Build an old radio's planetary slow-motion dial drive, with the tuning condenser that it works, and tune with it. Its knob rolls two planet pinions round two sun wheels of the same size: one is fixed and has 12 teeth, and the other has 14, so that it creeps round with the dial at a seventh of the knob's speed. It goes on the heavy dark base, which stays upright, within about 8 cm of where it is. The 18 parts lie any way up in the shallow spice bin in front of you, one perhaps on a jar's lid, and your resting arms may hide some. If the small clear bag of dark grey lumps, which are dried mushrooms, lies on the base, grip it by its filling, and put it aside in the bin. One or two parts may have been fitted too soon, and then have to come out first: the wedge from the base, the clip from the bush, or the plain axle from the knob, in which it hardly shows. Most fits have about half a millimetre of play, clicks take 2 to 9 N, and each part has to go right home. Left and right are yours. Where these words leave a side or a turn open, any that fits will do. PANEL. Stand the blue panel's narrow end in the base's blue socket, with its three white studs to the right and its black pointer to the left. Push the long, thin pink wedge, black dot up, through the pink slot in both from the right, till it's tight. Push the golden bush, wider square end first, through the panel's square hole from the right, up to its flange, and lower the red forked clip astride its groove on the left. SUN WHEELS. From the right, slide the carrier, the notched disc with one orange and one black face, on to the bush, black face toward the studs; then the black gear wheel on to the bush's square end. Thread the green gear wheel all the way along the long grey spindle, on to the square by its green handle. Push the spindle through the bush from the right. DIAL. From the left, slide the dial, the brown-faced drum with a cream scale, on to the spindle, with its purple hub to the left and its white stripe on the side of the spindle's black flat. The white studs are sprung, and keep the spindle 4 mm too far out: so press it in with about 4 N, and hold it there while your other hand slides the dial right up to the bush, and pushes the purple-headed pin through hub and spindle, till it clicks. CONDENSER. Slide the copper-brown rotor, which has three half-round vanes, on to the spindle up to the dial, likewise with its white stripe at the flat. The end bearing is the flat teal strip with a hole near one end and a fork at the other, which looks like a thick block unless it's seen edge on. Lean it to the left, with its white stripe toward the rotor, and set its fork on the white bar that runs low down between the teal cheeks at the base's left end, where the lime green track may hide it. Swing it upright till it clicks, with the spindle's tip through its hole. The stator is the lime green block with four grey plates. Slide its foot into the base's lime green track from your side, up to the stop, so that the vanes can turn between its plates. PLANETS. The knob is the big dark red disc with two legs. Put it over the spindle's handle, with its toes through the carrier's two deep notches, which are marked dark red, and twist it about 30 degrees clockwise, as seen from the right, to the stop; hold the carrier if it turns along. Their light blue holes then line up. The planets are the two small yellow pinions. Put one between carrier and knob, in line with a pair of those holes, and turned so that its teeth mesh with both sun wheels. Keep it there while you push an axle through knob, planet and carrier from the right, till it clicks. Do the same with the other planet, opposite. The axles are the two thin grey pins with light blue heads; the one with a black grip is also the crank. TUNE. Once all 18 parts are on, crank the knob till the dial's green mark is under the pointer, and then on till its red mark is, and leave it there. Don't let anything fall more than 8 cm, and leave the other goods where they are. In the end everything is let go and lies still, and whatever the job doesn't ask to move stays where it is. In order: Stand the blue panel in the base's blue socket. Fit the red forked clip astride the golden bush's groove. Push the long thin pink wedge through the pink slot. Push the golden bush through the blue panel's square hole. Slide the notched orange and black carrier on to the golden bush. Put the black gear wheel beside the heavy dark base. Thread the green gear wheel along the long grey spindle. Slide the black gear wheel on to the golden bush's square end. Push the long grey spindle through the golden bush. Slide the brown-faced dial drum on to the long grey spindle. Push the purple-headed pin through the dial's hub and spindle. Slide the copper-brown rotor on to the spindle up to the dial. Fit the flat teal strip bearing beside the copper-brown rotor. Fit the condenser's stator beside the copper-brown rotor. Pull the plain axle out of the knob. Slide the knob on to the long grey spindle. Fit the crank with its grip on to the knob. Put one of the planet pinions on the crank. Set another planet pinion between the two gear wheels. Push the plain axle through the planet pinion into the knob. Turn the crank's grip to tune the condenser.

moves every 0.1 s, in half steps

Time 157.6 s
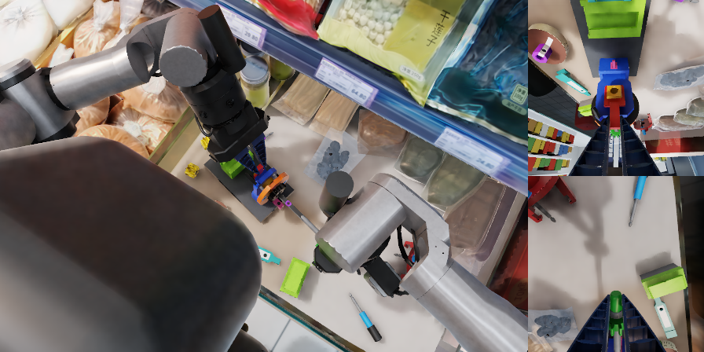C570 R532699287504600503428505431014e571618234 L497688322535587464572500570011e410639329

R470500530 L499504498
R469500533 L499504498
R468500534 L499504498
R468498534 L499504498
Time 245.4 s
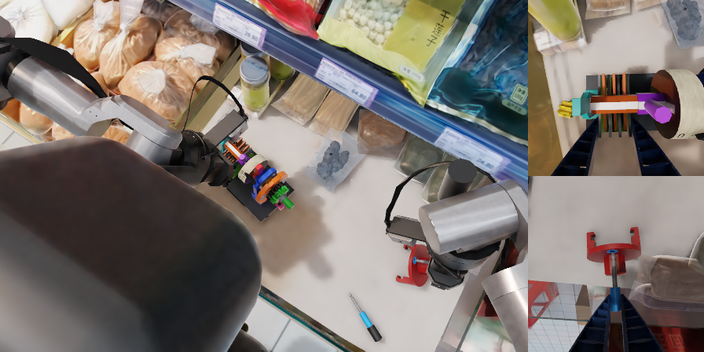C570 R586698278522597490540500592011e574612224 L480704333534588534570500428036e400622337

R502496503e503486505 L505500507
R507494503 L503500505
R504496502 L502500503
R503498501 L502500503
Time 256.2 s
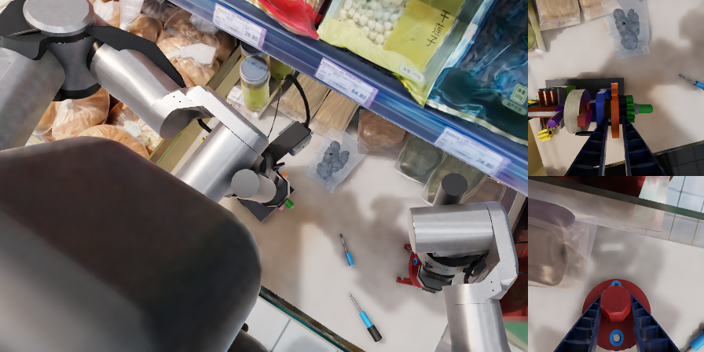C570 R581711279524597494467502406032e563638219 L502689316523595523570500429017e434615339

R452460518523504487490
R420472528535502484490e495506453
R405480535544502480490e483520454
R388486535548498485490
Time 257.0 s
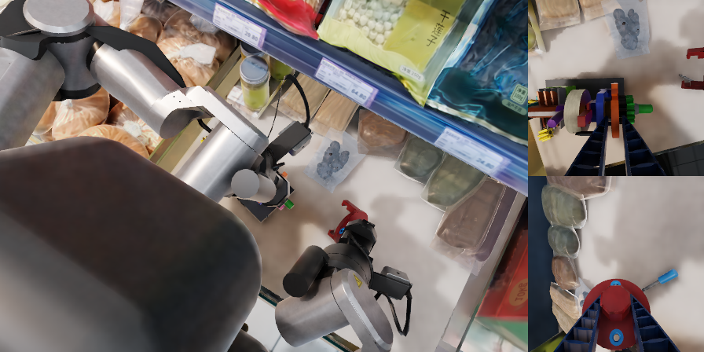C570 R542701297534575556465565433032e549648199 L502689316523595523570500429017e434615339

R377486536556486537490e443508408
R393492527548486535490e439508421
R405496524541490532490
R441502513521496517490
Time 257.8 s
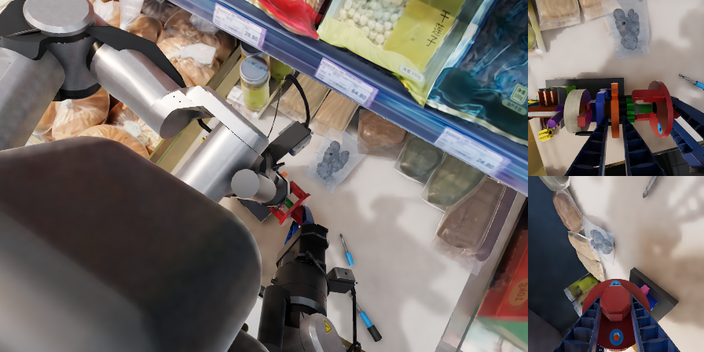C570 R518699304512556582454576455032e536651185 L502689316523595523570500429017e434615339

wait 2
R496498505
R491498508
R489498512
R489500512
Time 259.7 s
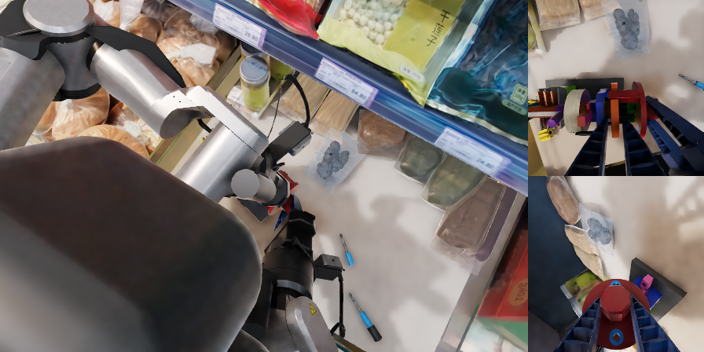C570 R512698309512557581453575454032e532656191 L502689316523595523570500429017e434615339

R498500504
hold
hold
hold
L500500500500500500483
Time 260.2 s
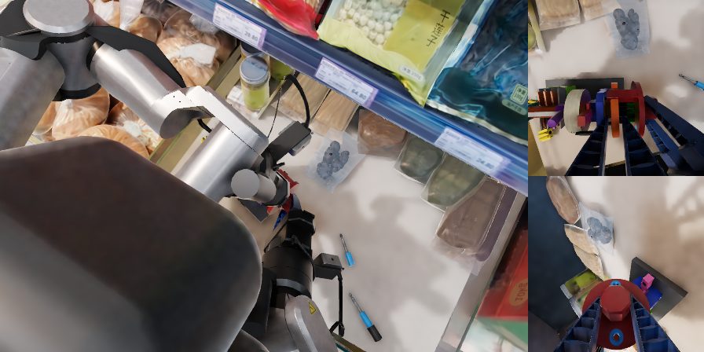C570 R512698310512557582453575454032e532656192 L502689316523595523570500429017e434615339

L500500500500500500483
L500500500500500500492
L500500500500500500492
R500500500496500505490 L500500500500500500492
R500500500494500509490
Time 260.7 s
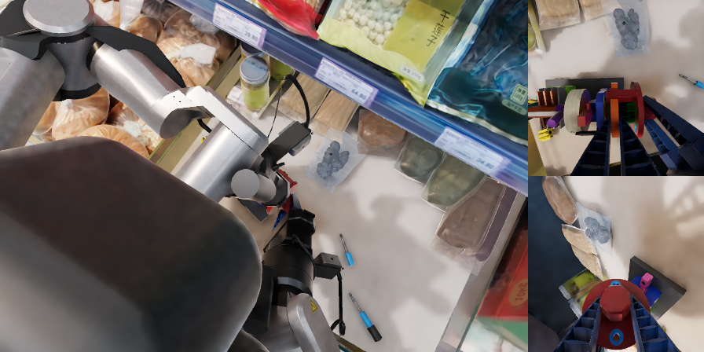C570 R512699310510559580451573453032e534656193 L502689315523595523570500429009e434615339

R502498499487500513490
R502500499481500518490
R501496502481498518490
R501496502482498520490
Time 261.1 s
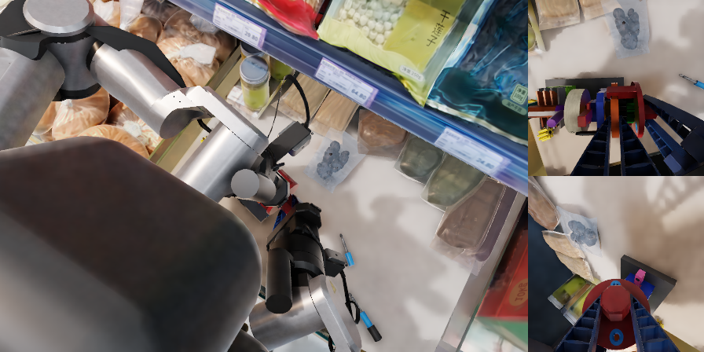C570 R511699309501570572442559443032e540655199 L502689315523595522570500429009e434615339

R501498502480500521490
R503498501479500519490
R503498501481500518490
R503498501482500520490e517494532
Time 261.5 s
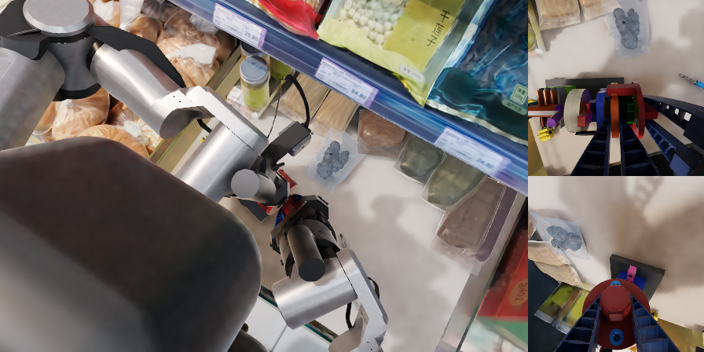C570 R511699309489579560435540435032e546653207 L502689315523595522570500429009e434615339

R504498502486500515490
R502498503490502510490
R502498503496502505490
hold
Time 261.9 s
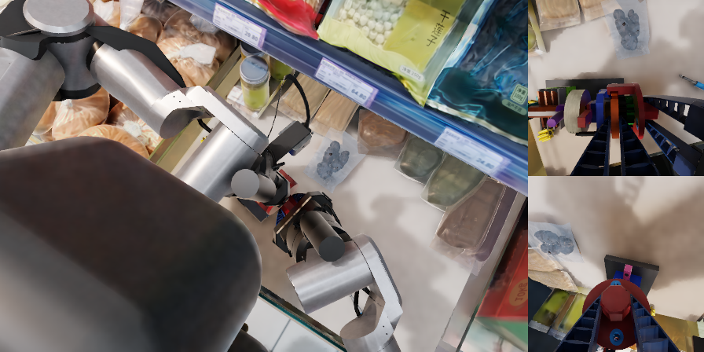C570 R511699309484582555433532433032e548652210 L502689316523595523570500429009e434615339

hold
hold
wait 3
R500500500500500500514 L500500500501500502514
R500500500500500500509 L500500500501500502509
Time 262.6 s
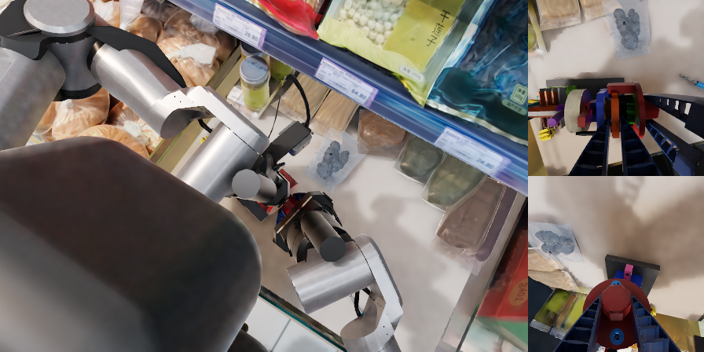C570 R511699309484582555432532434037e548652210 L502689316522595523570500429015e435615339

R502500499500500500506 L500500500500500500505
hold
hold
hold
R500494493 L499490498
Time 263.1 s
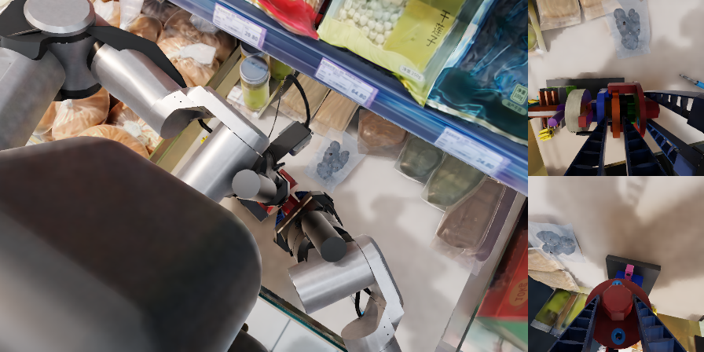C570 R512698309484582555432532434040e548652209 L502689315522595523570500429018e435614339

R502486489 L497480495
R512476472496502498500 L489452491
R523470455492502498500 L483430485502496499500
R543492435483506500500 L467462505495464496500
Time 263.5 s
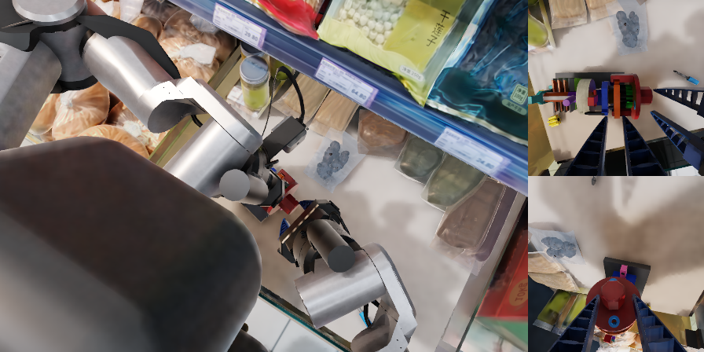C570 R513694303484584553432529433040e551650207 L499680313522595523572501430018e435611339

R564518420474512498500 L450504522488436496500
R571530413469514497486 L437530528484428498500
R571530413469514497486e512476460 L441534528486430497500e450512508
R571530413471516496493e507478461 L441536531486428497523e447508504
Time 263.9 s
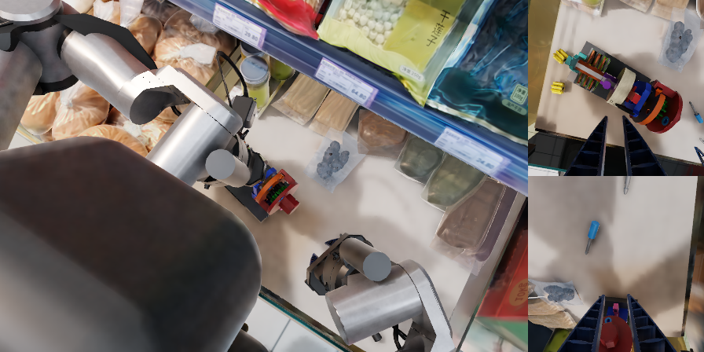C570 R529700284490594533425515435027e556642198 L487685319512597522598492482023e424614341

R570532411469516497500 L440538529484428498523
R569532409469514497500 L439540527484428498512
R570532411469514497500 L441540528484428498500
R569532409469514497500 L443542529486428497500
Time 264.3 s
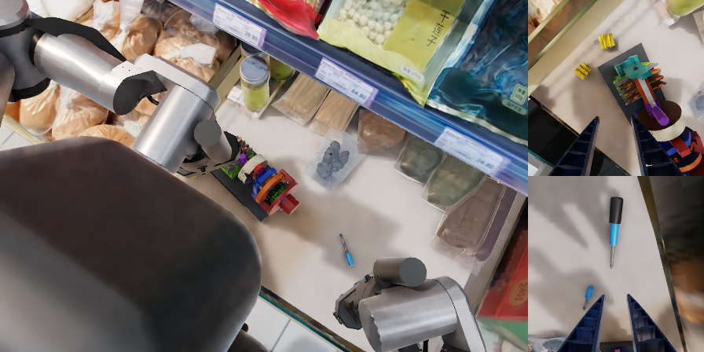C570 R542707265494599512419502441027e559636192 L474693325503599515592491537040e411618340

R570530411469514497500 L441542531486426497500
R567530413469514497500 L440544529484426498500
R565530417472514498500 L440546529484426498500
R540528449483508500500 L449560525487438499500
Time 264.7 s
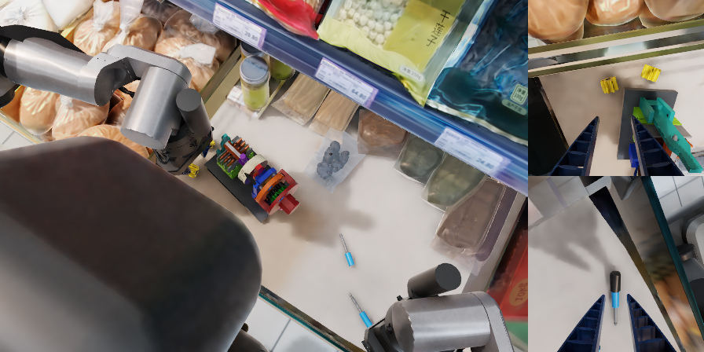C570 R555713249496600492414492450027e560632189 L463703331500600505560496580040e398621337

R518524476492504498500 L456574520490450500500
R503514493 L473560511494472499500
R497504499 L489540505498492501500
Re508490502 L500520500
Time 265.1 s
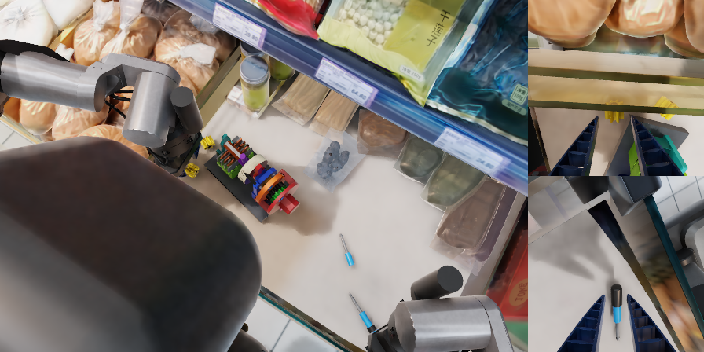C570 R556715246496599489413491451027e560632189 L458713333499600501545499590040e394625334

Re508490502 L501506497e498512494
Le497510495
hold
hold
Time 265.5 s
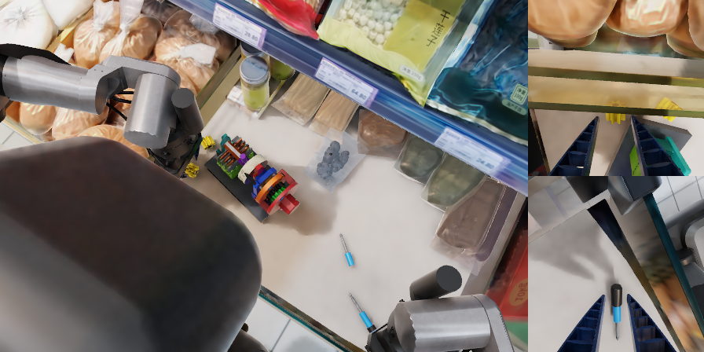C570 R556715247496599489413491451027e561631190 L458714333499600501544499590040e394627333

hold
R500510500 L501510502
R499520498 L501520502
R498526497 L497526499
R497526495 L499526498
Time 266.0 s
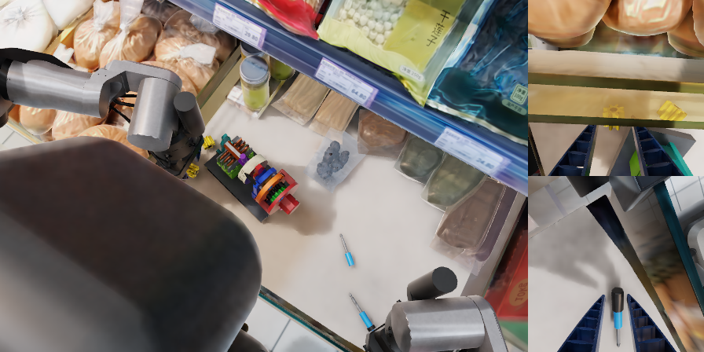C570 R556718247496599490413492451027e560632190 L458717333500600501545499589040e394628333

R497522495 L499522498
R497518495 L499518498
R498510497499502503474 L497510499500500500461
R501504497499502503474 L497504499500500500460
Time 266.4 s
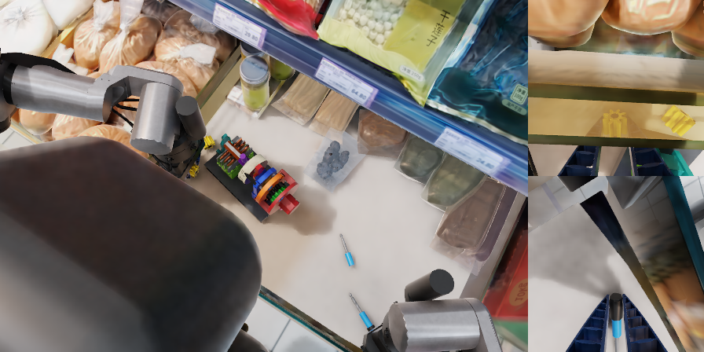C570 R555721246495599490413491451016e559634190 L458720333500600501545499589026e395630332

R502502499500500500486 L497502499500500500475
R502502499500500500486 L497502499500500500475
R502502499500500500486 L497502499500500500475
L499502498
L499500498
L497500499
L498502501
R501492497 L499492498
R499482496 L498482497
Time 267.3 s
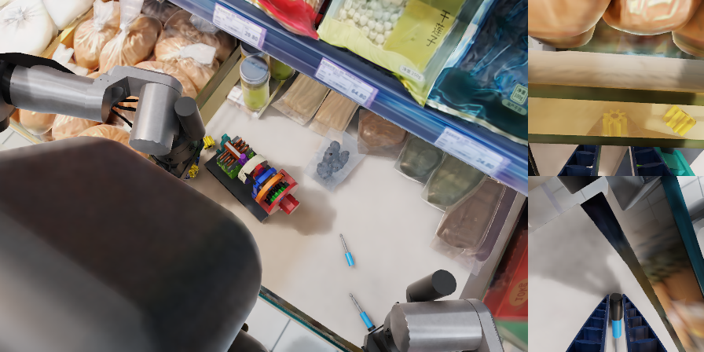C570 R556720246495599490413491451015e560633190 L458719332499600501545499589026e394629332

R484460518502496499490 L500450493
R468446539503492498490 L503422491502502499490
R454440575507486500490 L542414476510510490490
R442444593507484500490 L576420463517516486490
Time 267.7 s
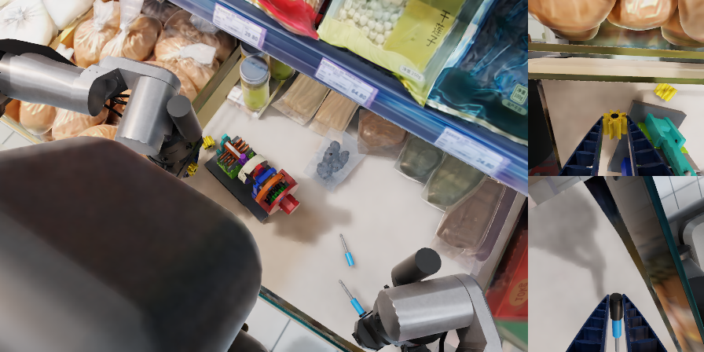C570 R548710255496600491416492446015e562634197 L462705328502600506548494587026e396625335

R438444605509482499490 L594424453519520485490e566518511
R438442605509482499490e520502607 L595428452520522484490e582516510
R438442605510482500490e519488613 L599428450519522482490
R444440603511480498490 L594428450520520484490
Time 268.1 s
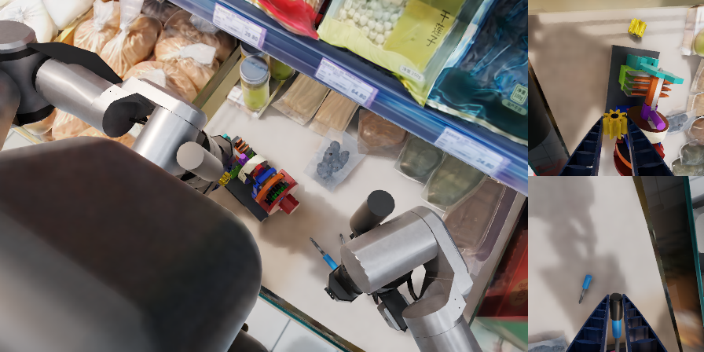C570 R535699275497600496423495436015e564636218 L481691318515597519558476578026e413627336

R446448595508484497490 L595428452520520484490
R446452588506484498490 L594428450520522484490e618464502
R462472558504490499490e501472569 L581466466517518489490e591462499
R478488532e513464537 L569506484514514493490
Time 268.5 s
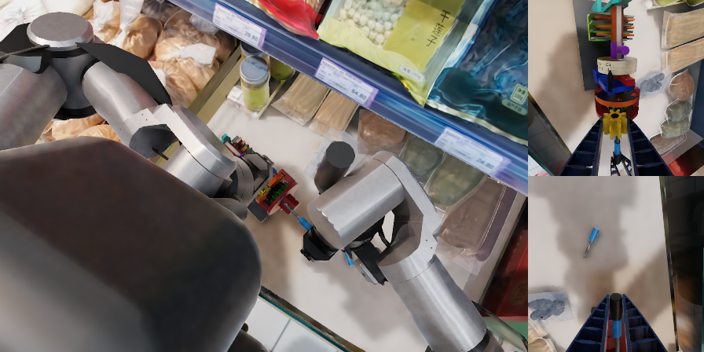C570 R526692290497600500429498430016e562635235 L499681310527592528564461566026e432623336

R500498510 L539522497507506495490
L513522501e508482504
Re511480502 L502512506e505478507
Re511480502 L500500507
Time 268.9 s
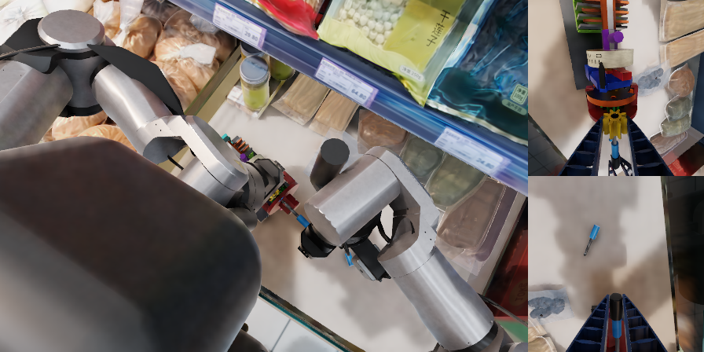C570 R525692291498600500429498430016e563631237 L503685310529591529565459564027e435622336

R504498499
hold
hold
hold
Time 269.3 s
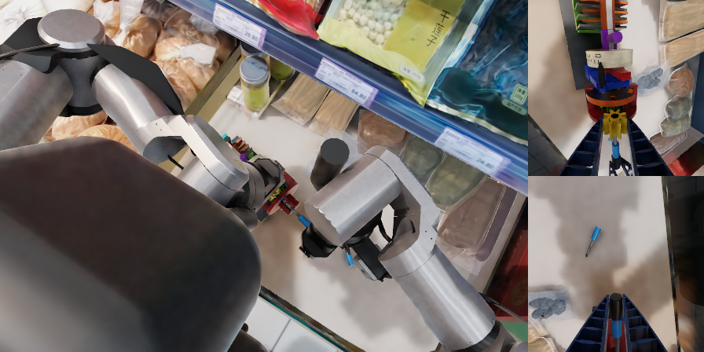C570 R526691291498600499429498430016e564631237 L503685310529591529565459564027e435622336

hold
hold
hold
hold
L501504502503500498490
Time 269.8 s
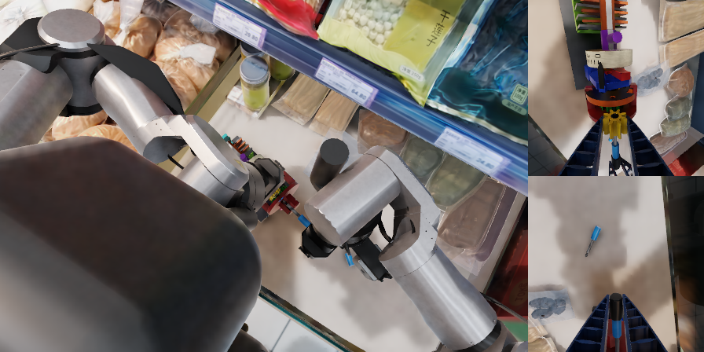C570 R526691291498600499429498430016e564630237 L503685311529591529565458564027e435621336

L502508503507500495490
Re514472503 L502512499
Re518464505 L501514497e505482504
R508498502 L500510500e507476507
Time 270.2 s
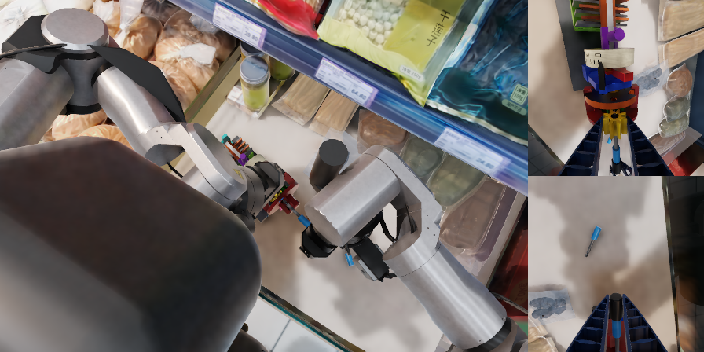C570 R526691291498600500429498430016e566627238 L503687310531590531564456563027e436621336

R500500500 L501504504
Re513468505 L502508503
Re516458506 L501510502
R507500500 L501510502
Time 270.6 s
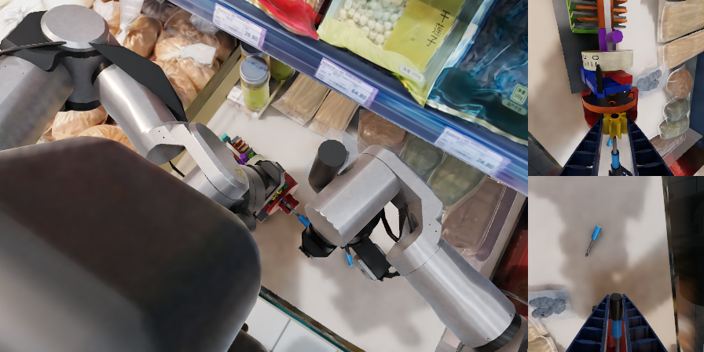C570 R526691291498600500429499429016e567623239 L504688311531590532564456563027e436620337

L503510501e504488502
L503510501e505486504
R497500502e510470510 L499508503
R495500506e506470515 L499506503
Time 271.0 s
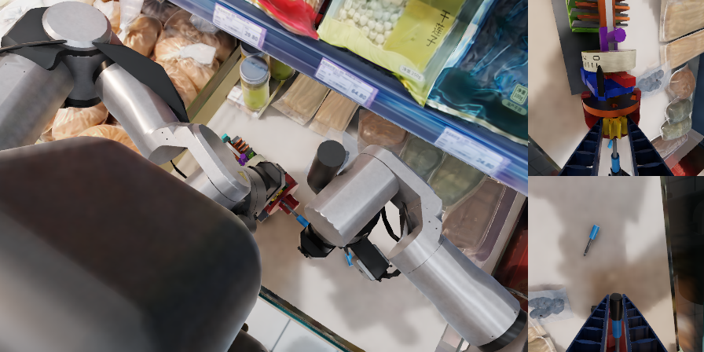C570 R525692291497600499429498430016e568621239 L504690311531590531564456563027e437618337

R498500508 L501506502
R495500506 L501508502
R493500507 L501510502
R495500503 L503506501
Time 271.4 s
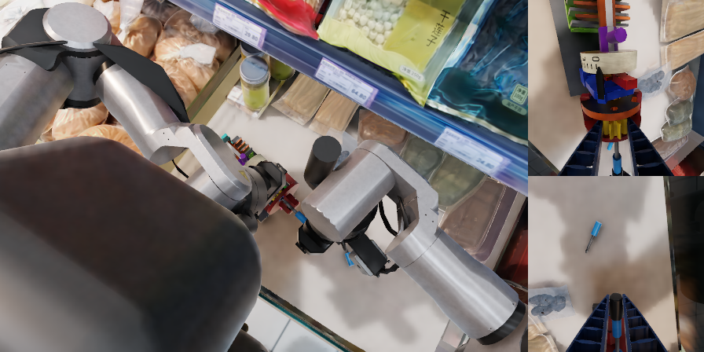C570 R524691292498600500429498430016e568619241 L504691312531590532564456563027e437619337

Re503482508 L502504499
Re505482507
Le501492502
Le501492502
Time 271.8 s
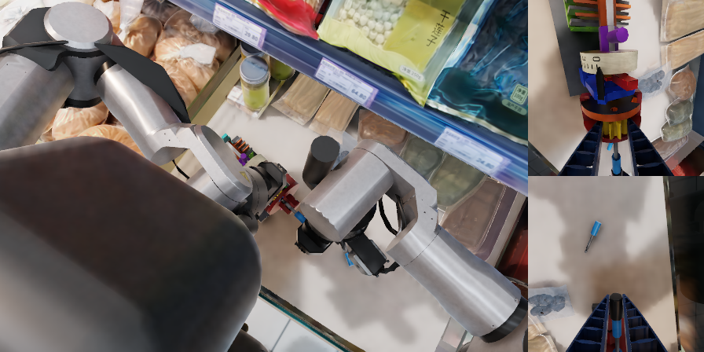C570 R524691292498600499429498430016e568618242 L505691312531590532564456563027e437618337

hold
hold
hold
hold
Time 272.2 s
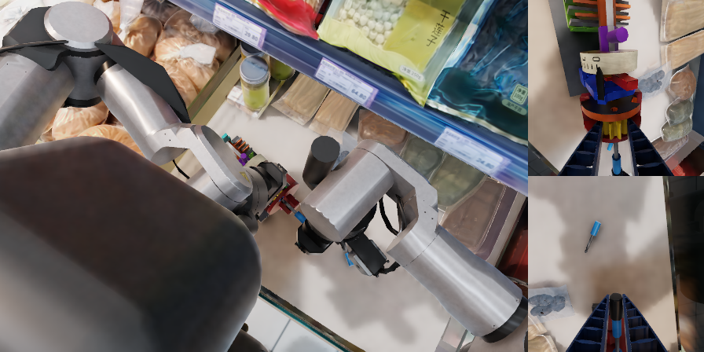C570 R524691292498600499429498430016e568618242 L505691312531590532564456563027e437618337

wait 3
R498500504
R495498506499500498490
R491498508
R490498510499500498490
R488500511
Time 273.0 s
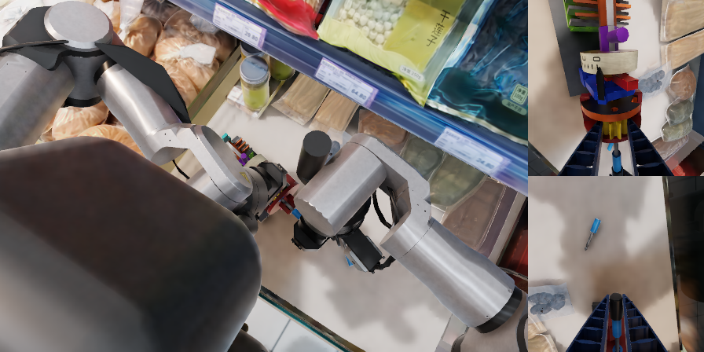C570 R522691294499600499429499430016e567617245 L505691312531590532564456563027e437618337

R487500513e493488522
R489500512e495484521
R493500507
R493500507 L498500501500500500514
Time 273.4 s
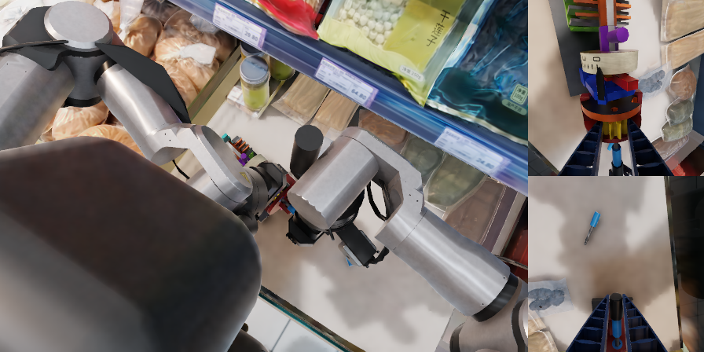C570 R521691296499600499429499430016e566616248 L505692312531590531564456563027e437618337

R493500507
R493500507
R495502506 L500498500499500498492
R495502506 L500498500499500498491
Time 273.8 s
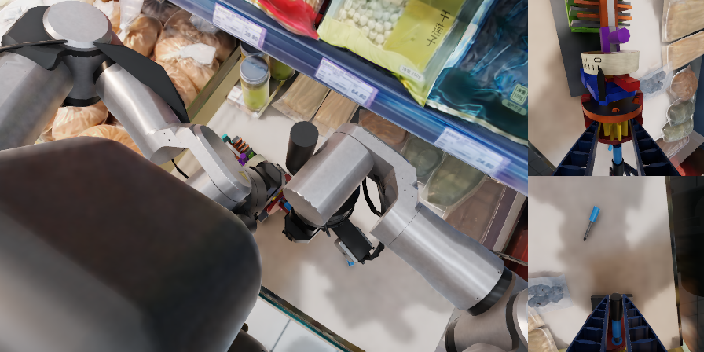C570 R519691297499600499429499430016e565616250 L504692312531590531564456563033e437618337

R495500506e496488512 L503498501500500500495e506488501
R495500506e496486512 L503498501e506488501
R497500507
R496500508
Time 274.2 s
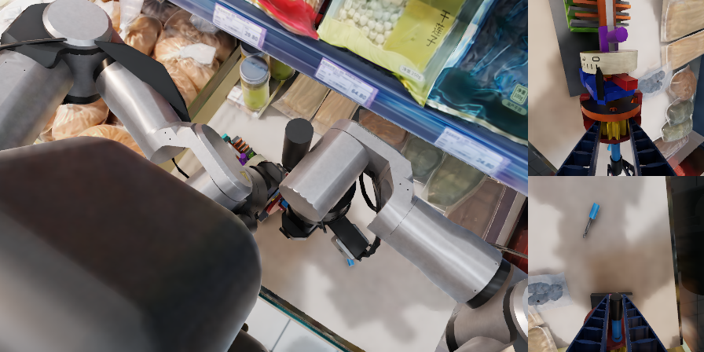C570 R518691298499600499429499430016e564615251 L505692312531590531564456563031e437617337

R496500508
R495502506
R493502507
R495500506
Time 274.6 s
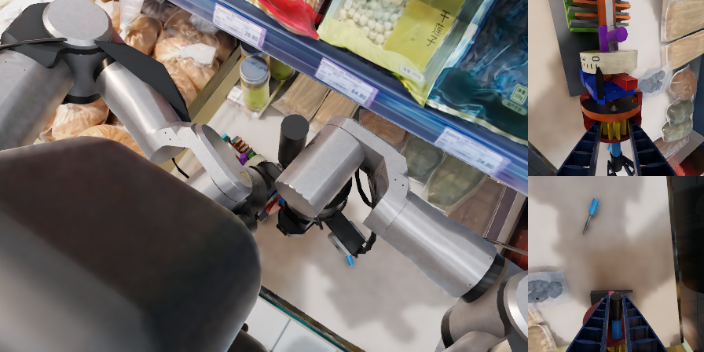C570 R517691299499600499429499430016e563615253 L505692312531590531564456563031e437617337

R498500504
hold
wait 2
R501500502 L498490497
R502500499 L494482492
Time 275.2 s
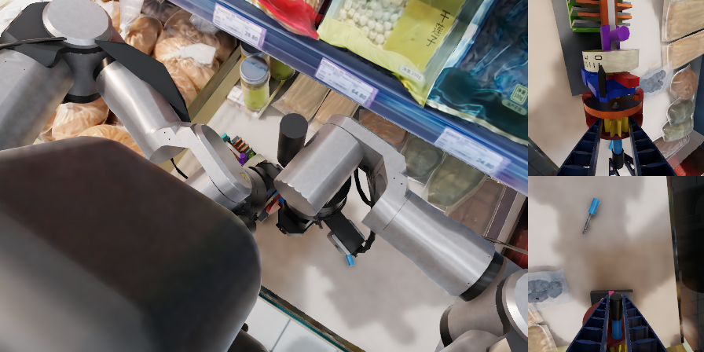C570 R517691300499600499429499430016e563615253 L504691311530590531565457563031e437615337

L489458488
L482442484
L462448516495506506500
L440460551489510512500
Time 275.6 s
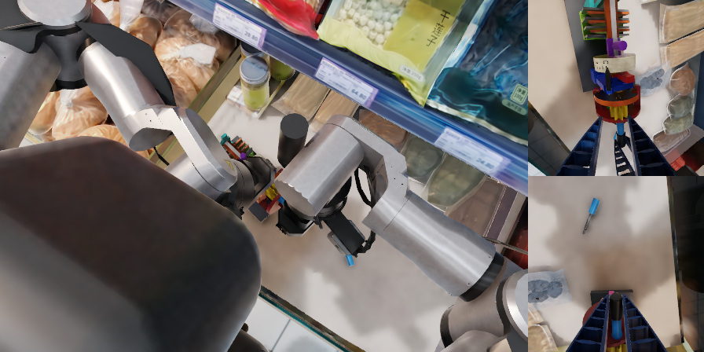C570 R517691300499600499429499430016e563615253 L497681312527592527569462562031e432609340

R504500502 L431476583487508516510
R506498505 L429492592483510521510
R515496514 L428504600483508521505
R522496521 L428510600484508518500e416488497
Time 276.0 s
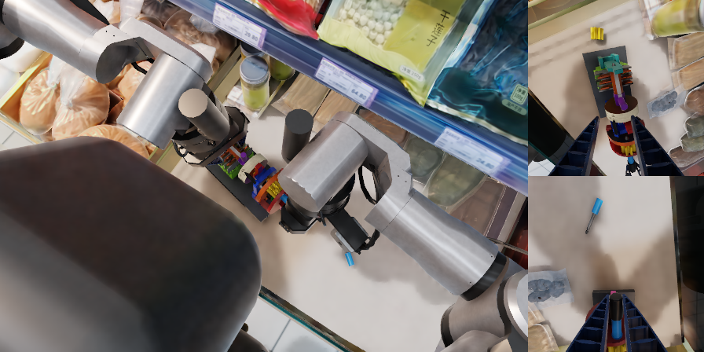C570 R518691301499600498429498429016e563615253 L482680330515598513580481557040e411600343

R524502525 L434538591484508518500e442514493
R523510523 L439562580485506517500
R521516520 L446586563487504516500
R518522516 L454600553490504514500
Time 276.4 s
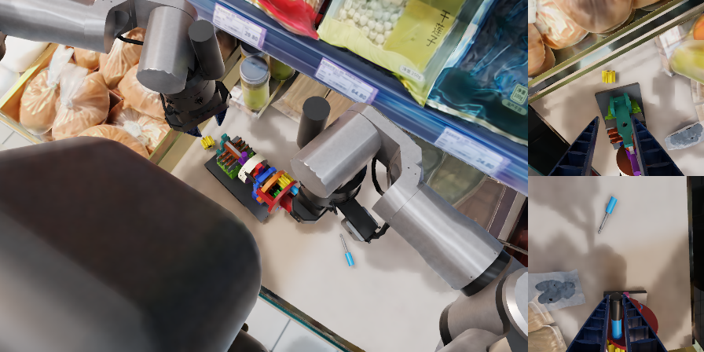C570 R523693306499600499429499429016e563615254 L470694346503600503585496553040e404605342

R513528513 L468608531492504510500
R508532509 L474608522494502509500
R504534502 L484576508496502505500e509554489
R499534498 L494544502e500538490
